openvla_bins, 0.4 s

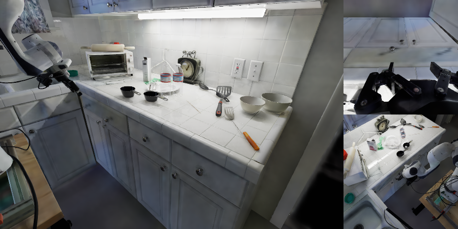R -566 -127 1007, 27 66 70, -75 -31 58, 83. Camera 605, 1 -89 -46

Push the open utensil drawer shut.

done
